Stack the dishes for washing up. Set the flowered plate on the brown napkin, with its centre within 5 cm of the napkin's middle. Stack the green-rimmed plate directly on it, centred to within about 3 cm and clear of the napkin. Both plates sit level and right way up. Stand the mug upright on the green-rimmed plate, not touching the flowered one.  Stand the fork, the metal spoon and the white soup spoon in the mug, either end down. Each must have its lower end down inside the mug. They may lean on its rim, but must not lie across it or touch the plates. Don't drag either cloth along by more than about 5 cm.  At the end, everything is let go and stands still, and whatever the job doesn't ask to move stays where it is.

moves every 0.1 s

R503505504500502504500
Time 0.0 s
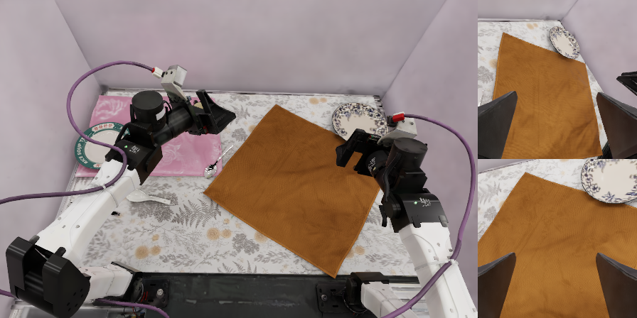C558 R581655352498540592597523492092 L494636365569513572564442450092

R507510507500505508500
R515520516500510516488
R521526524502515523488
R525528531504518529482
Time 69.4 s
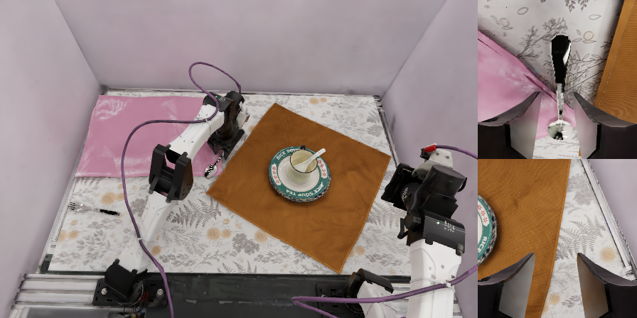C558 R611670331530559575593501462049 L491717384507599513587500450038

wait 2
L500498500
L500497500
L500497500500500500462
L500497500500500500462
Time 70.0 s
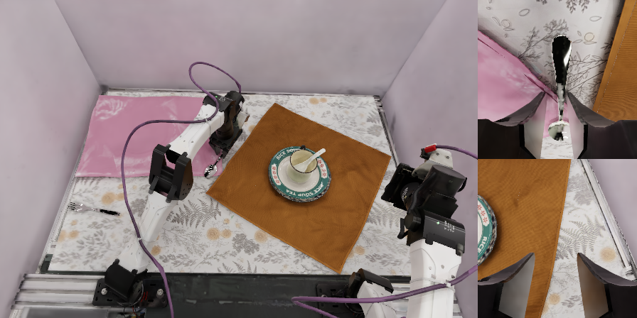C558 R611670331530559575593501462049 L491717385507599514587501450016

L501497499500500500476
L500498498499500500494
L500497499499500500494
L500498499499500500494
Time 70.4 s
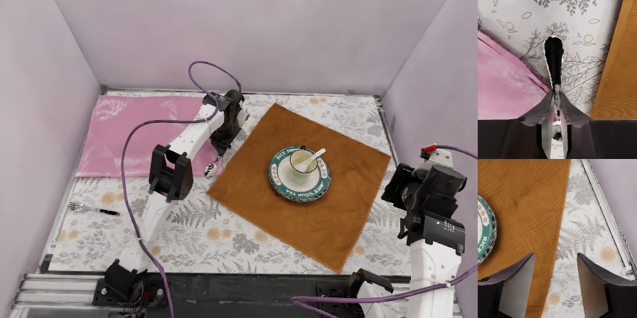C558 R611670331530559575593501462049 L492715386508598516587501450007

L499492496
L497491491496500502494
L496489489495500502494
L496486488496500502494
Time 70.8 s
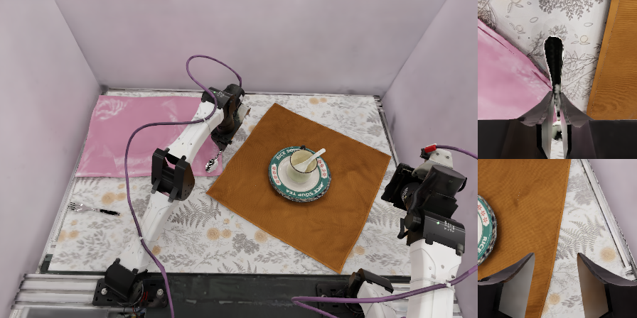C558 R611670331530559575593501462049 L493710387509598519587501450007

L494490484495500502494
L494494484495500502494
L495497487496500501494
L497495490
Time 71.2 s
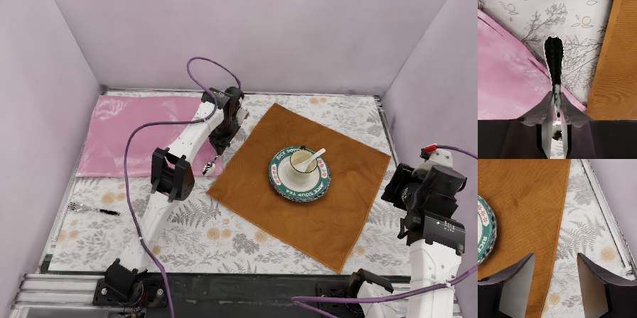C558 R611670331530559575593501462049 L490712383506599511587501450007

L501485499503500498494
L504479504505500497494
L503481502504500497494
L502484501503500498494
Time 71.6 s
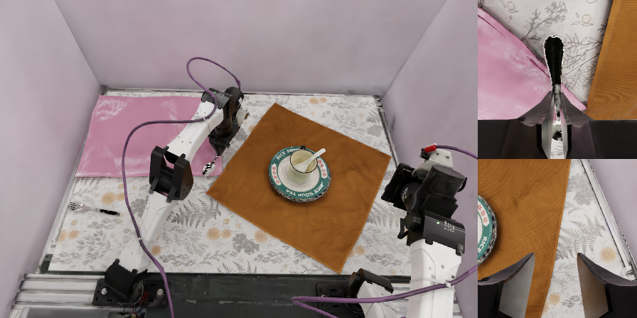C558 R611670331530559575593501462049 L490711383506599513587501450007

L502485500502500498494
L501489500
L501495499
L500499498
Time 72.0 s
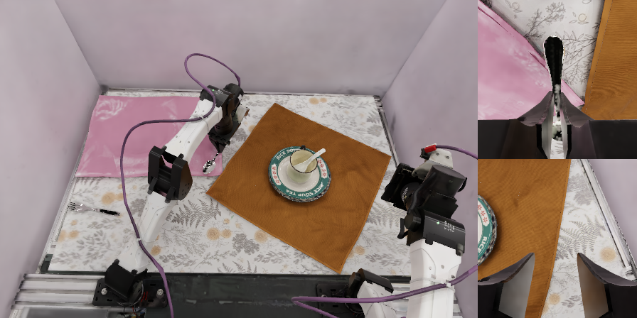C558 R611670331530559575593501462049 L491708384508599515587500450007

hold
hold
hold
hold
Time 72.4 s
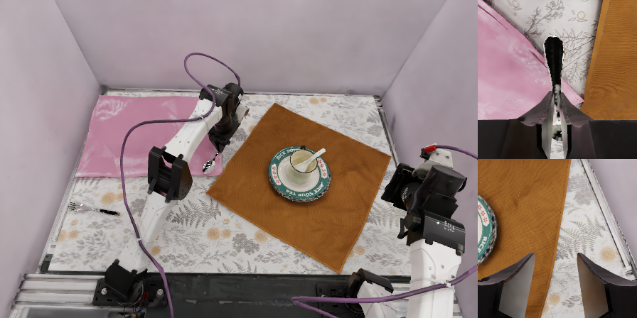C558 R611670331530559575593501462049 L491707383508599515587500450007

L500503500
L500503500
L500503500
L500504500
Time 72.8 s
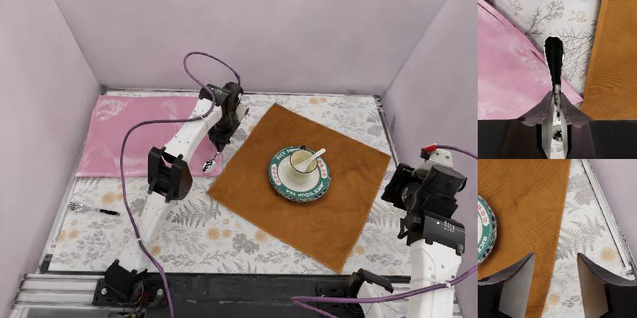C558 R611670331530559575593501462049 L491706383509598515587500450007

L499506499
L499506499
L499501496501501499494
L498496493503502497494
L498484487507503494494
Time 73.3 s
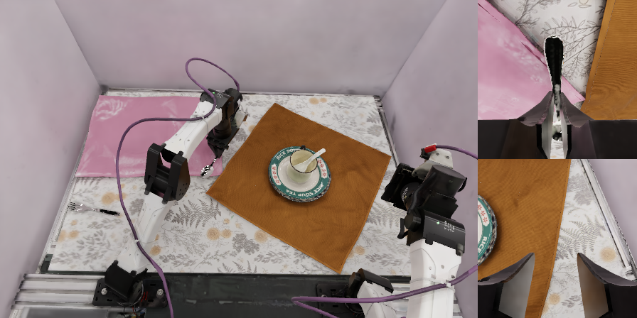C558 R611670331530559575593501462049 L489711378506599509587499450007

L501465492515504490494
L510449492522505485494
L516443490524507483494
L537440492526509480494
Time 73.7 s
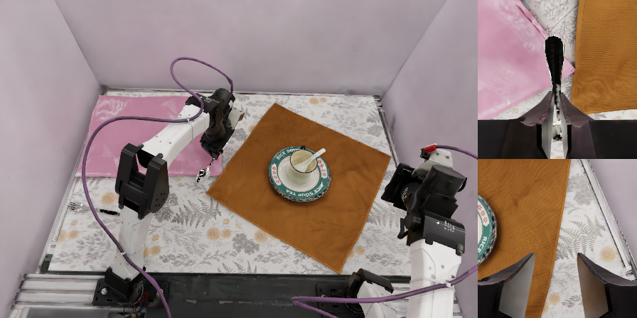C558 R611670331530559575593501462049 L489698371517596522585497448007

L555438496528511479494
L572440504527511479494
L578444508524509480494
L578446512522507480494
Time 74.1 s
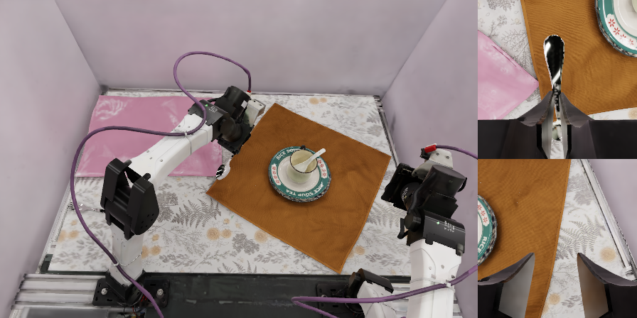C558 R611670331530559575593501462049 L508681368537584539577495437007

L577441516522505480494
L577438518522505480494
L578441518521504481494
L579451518521504481494
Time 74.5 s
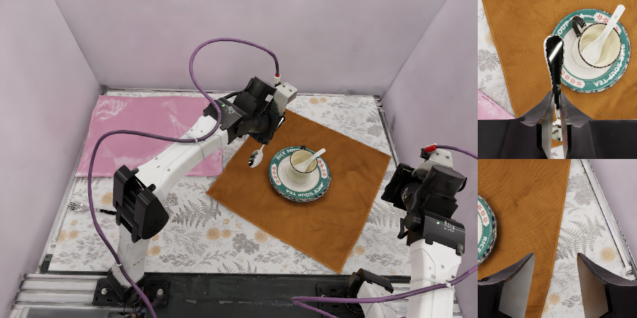C558 R611670331530559575593501462049 L532662368556567549570493429007

L579458518522504482494
L575468518524504480494
L572471520526505478494
L561479520526504477494
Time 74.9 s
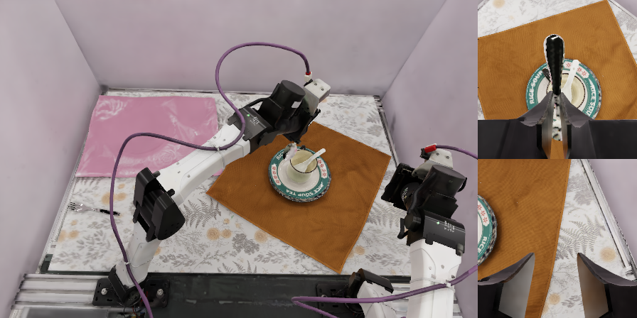C558 R611670331530559575593501462049 L553654368570547554563494423007

L552487521525503478494
L538495520521502483494
L530494519518501486494
L519490516515500489494
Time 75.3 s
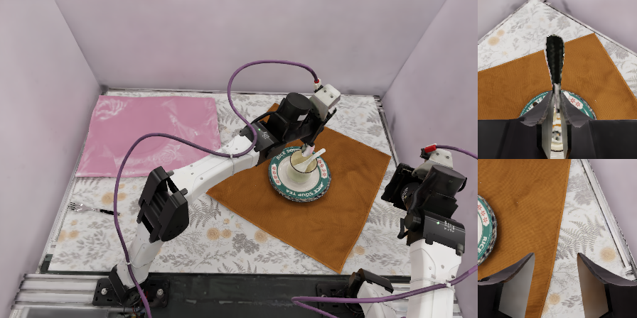C558 R611670331530559575593501462049 L564655371577529556560496420007

L512489512512500492494
L508494509509499495494
L506497508507499497494
L505499507506499498494
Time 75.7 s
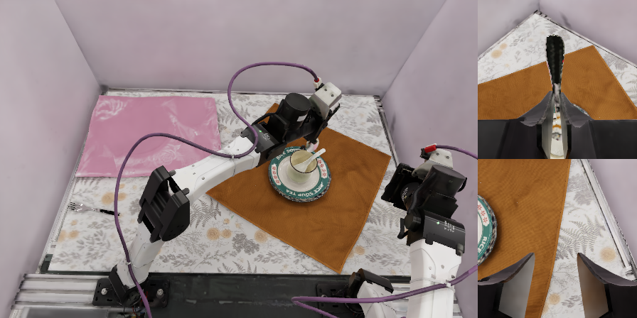C558 R611670331530559575593501462049 L565652372579523557559497420007

L504501506505499499494
L504502506504499499494
L503504505503499499494
L502503504
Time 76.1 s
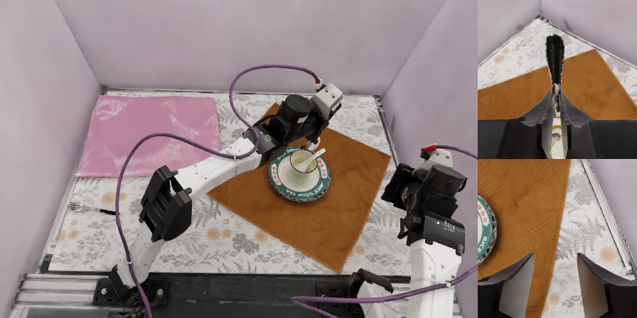C558 R611670331530559575593501462049 L566653373579520558559499420007

hold
L500496501
L499496500
L499497499
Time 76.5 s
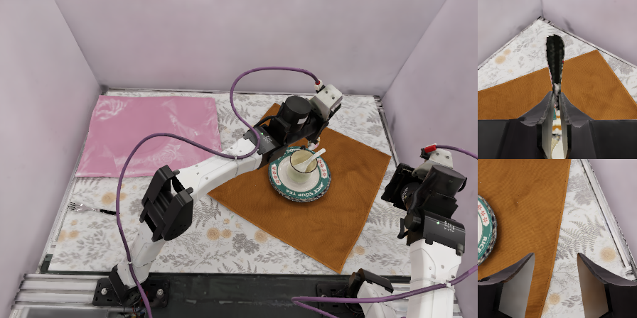C558 R611670331530559575593501462049 L567653374579519559560500420007

L499498499
L499498499
L499498499
L499498499
L499498499
L499498499
L499498499
L499498499
L499498499
hold
L499498499
hold
L498508498
L496518497
L495527496
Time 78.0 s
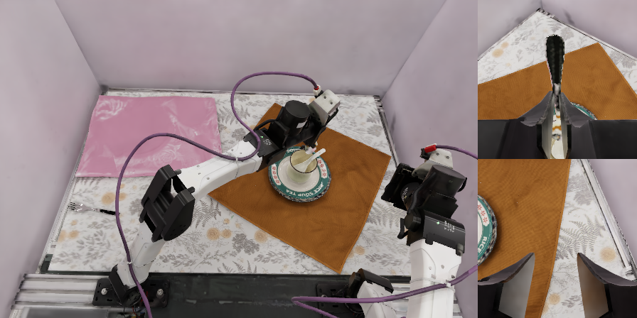C558 R611670331530559575593501462049 L566661373578524558560500420007

L495521496
L496510496504500495494
L496501497506500493494
L495497496507500492494
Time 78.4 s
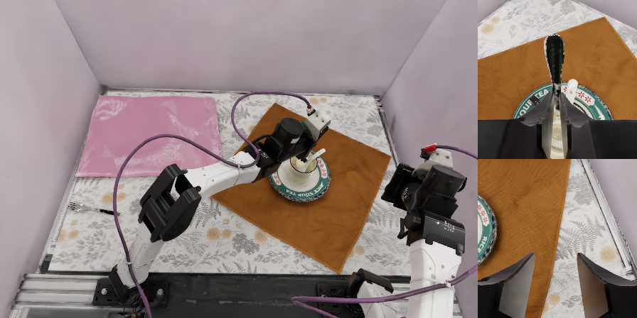C558 R611670331530559575593501462049 L563676371577529557560500420007

L494498496507500492494
L494500496506500492494
L494501496506500492494
L496497497506500492494
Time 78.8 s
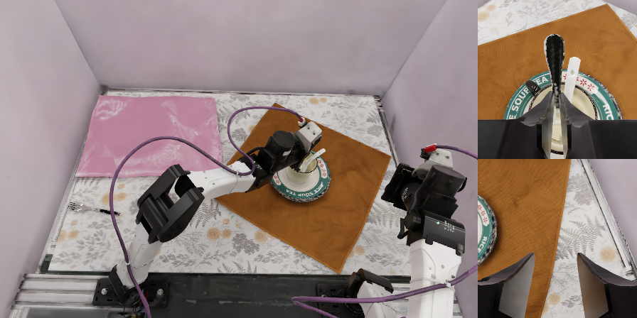C558 R611670331530559575593501462049 L560685369577528557560500420007

L497492499506500493494
L500483501506500493494
L500482501504500495494
L501482502504500495494
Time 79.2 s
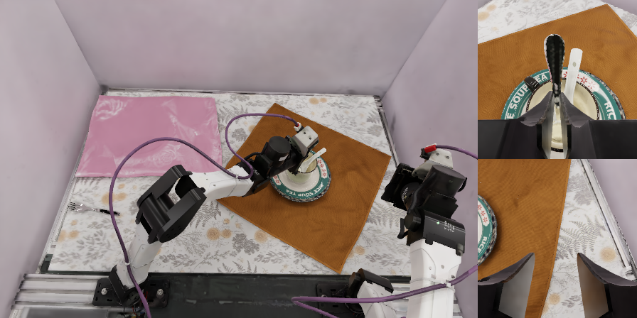C558 R611670331530559575593501462049 L559687368578525558560500420007

L501482502503500496494
L501482502503500496528
L500483502503500496528
L500483501503500496524
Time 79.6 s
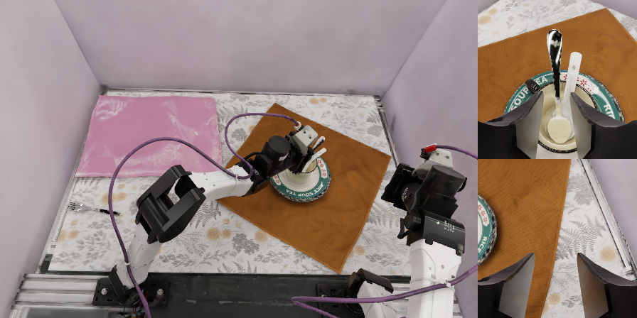C558 R611670331530559575593501462049 L560684368578522558560500420033

L500487501502500497500
L500495500
L500504500
L500508499
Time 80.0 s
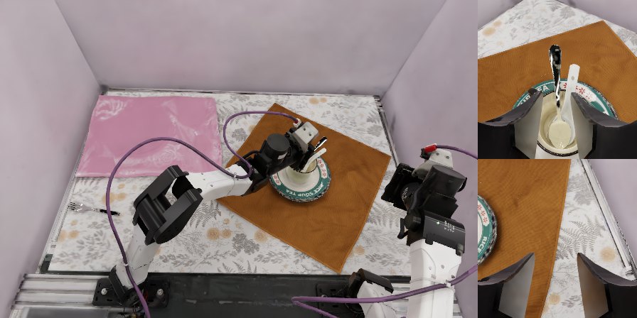C558 R611670331530559575593501462049 L560680369579518559560500420034

L490506492
L481504485
L469498478
L465484476
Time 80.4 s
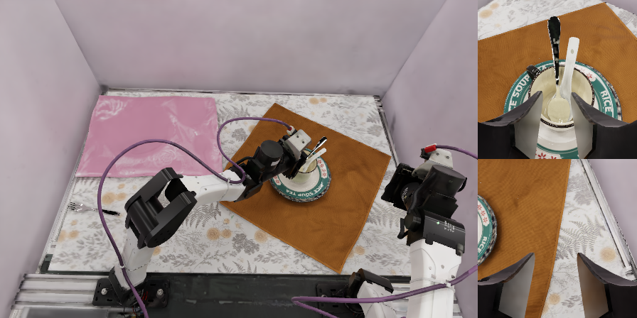C558 R611670331530559575593501462049 L553684363578523558560500420034

L455477478500502503500
L446478480498503509500
L433486484495505517500
L423498484491507524500
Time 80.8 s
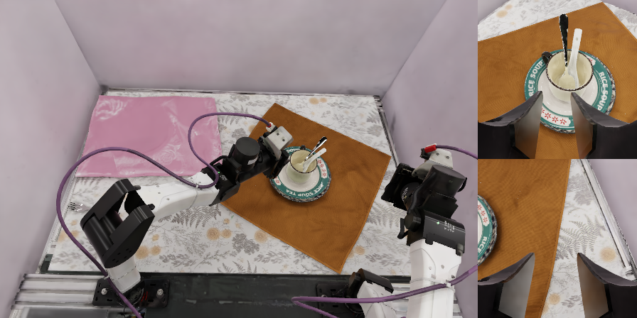C558 R611670331530559575593501462049 L536672358577525558559503420034

L419513480488509529500
L417524475485510532500
L418532470483511533500
L419532468482512533500
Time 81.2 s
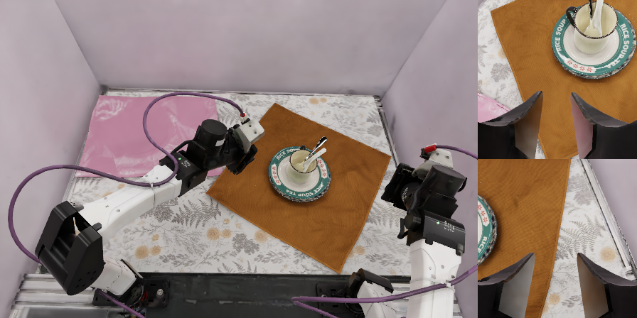C558 R611670331530559575593501462049 L511670355571546553555511417034

L418528467482512533500
L417519467483513532500
L414512466483513531500
L412510464483514531500
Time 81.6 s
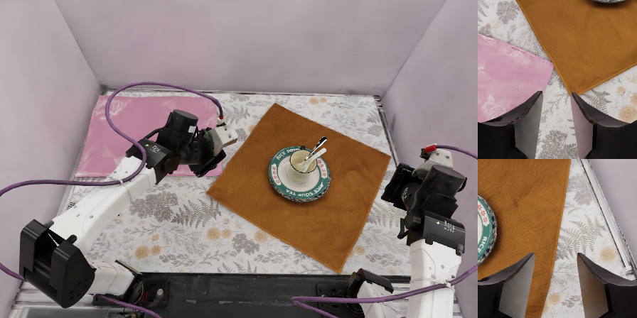C558 R611670331530559575593501462049 L485673351556571544548516414034

L410511462482514530500
L410511460481514530500
L410512459480515530500
L410511459481515530500
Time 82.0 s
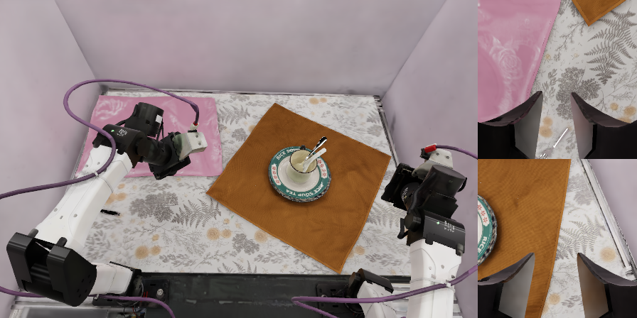C558 R611670331530559575593501462049 L457674345536588532537518409034

L409517461481515531500
L409524462480514532500
L413533464480514532500
L416544464478514531500
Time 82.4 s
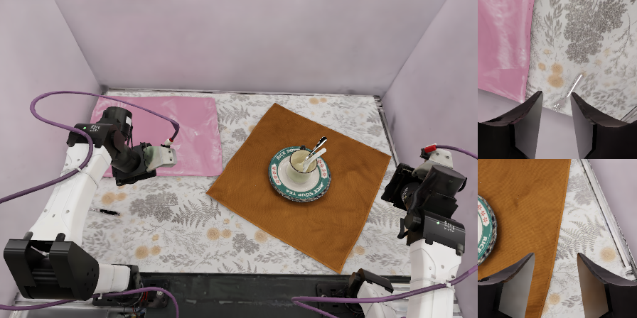C558 R611670331530559575593501462049 L430680338510597521526517405034

L420554465477513530500
L423555471480513530500
L431551480483512527500
L437548485485512525500
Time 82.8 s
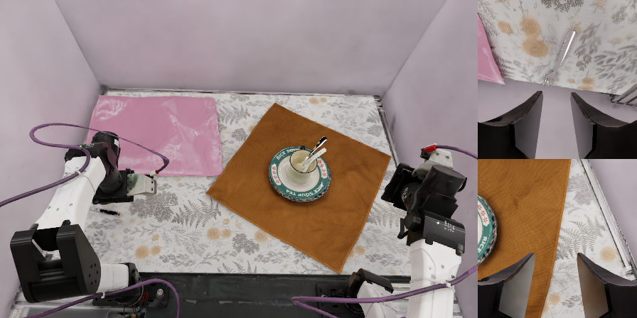C558 R611670331530559575593501462049 L408696329485599506515508402034

L448538491487510520500
L456533492488509517500
L469523494490507512500
L478517493491506509500
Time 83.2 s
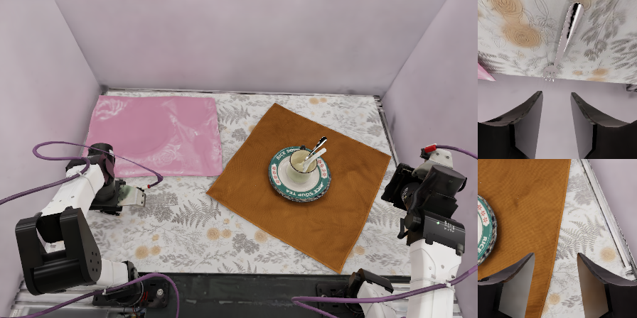C558 R611670331530559575593501462049 L396704329469595503508506401034

L487512492491504505500
L493510491491503502500
L496510489490502501500
L498511487489501500500
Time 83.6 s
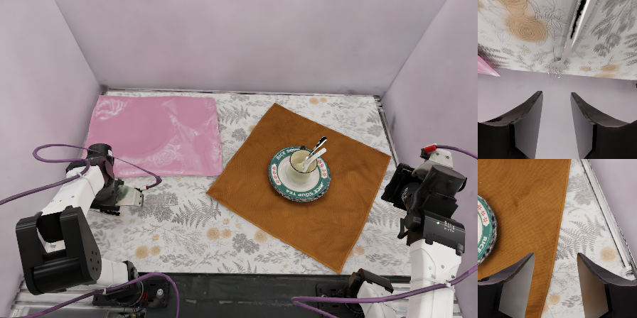C558 R611670331530559575593501462049 L394704330465594506506509401034

L499511485489501499500
L499512485489501499500
L500510485490500499500
L501506488492500499500
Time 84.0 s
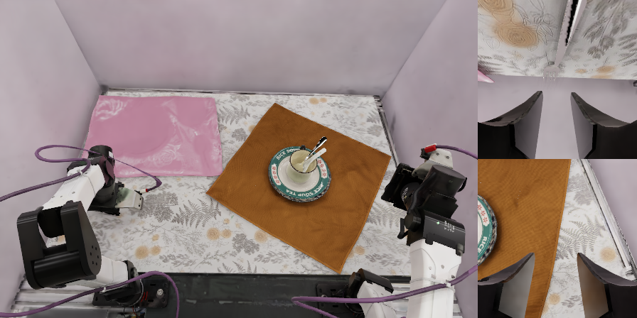C558 R611670331530559575593501462049 L394706328465594500505502400034

L501503491495500499500
L501500495
hold
hold
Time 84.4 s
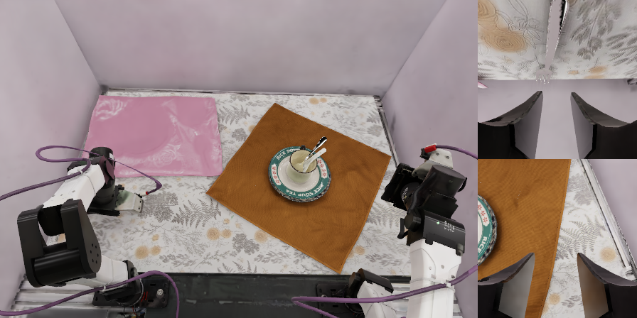C558 R611670331530559575593501462049 L394707326466594496505498400034

hold
L500499502
L500499502
L500499502
L500499502
L500499502
L500499502
L500499502
L500499502
L500499502
L500499502
L500499502
hold
L504506504
L508513507
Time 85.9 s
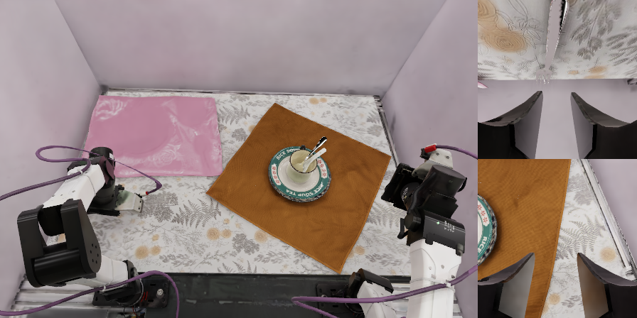C558 R611670331530559575593501462049 L394707327466594497505499400034

L510519507500499500500
L511525504
L508525501
L505522500
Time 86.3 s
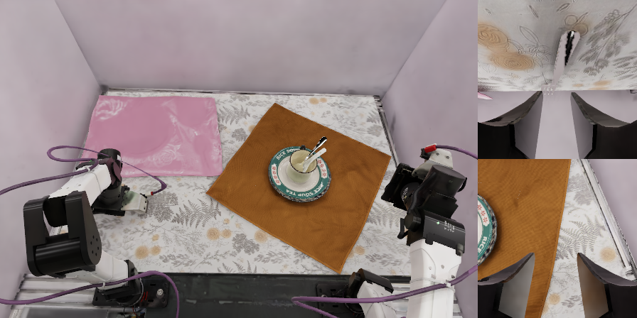C558 R611670331530559575593501462049 L396712328466594497506499400034

L503519500
L503519500
L502515499
L502511499
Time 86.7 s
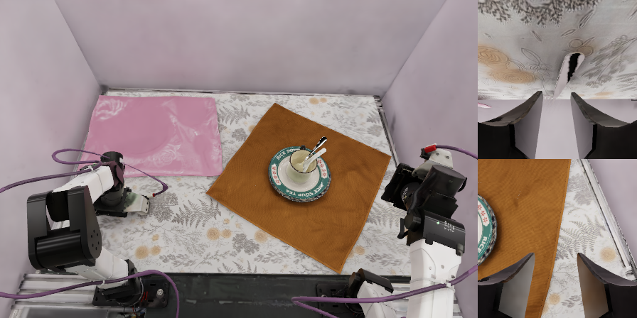C558 R611670331530559575593501462049 L396716329466594497506499400034

L502507498
L502506497
L503506496
L503506496
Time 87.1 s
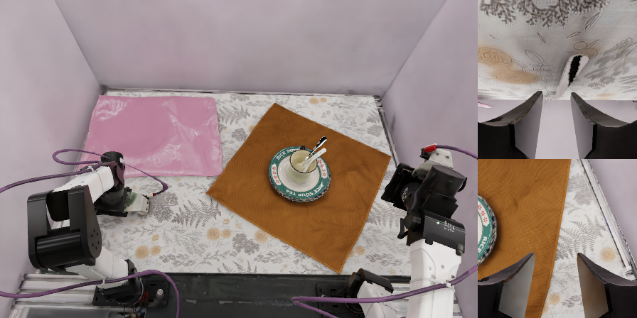C558 R611670331530559575593501462049 L397716329466594498506500400034

L502505496
L501504497
L500502498
hold
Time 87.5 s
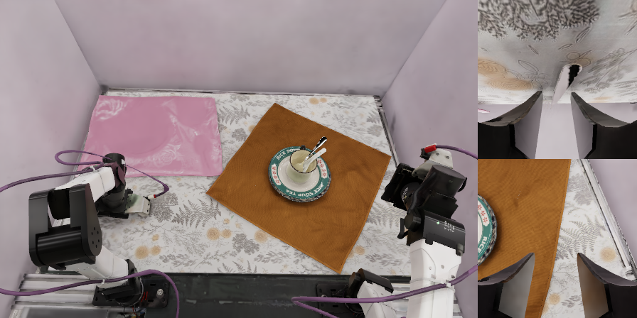C558 R611670331530559575593501462049 L397718328466594496507498400034

hold
hold
L500500500500500500466
L500500500500500500466
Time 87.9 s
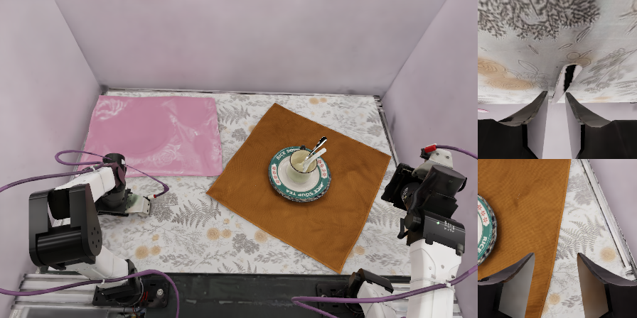C558 R611670331530559575593501462049 L397718328466594496507498400015

L500500500500500500479
L501500500500500500493
L501500500500500500493
L501500501500500500493
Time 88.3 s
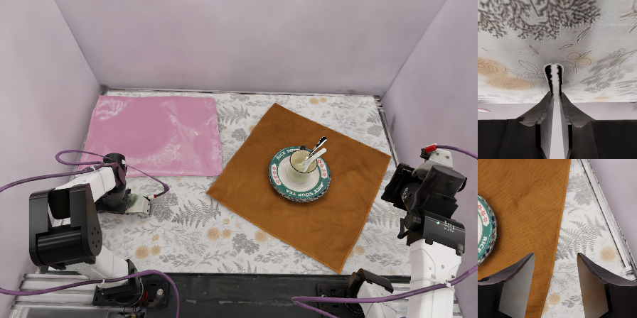C558 R611670331530559575593501462049 L397718328466594496507498400008

L501489500
L502477500
L511463503502499496493
L519450508504497494493
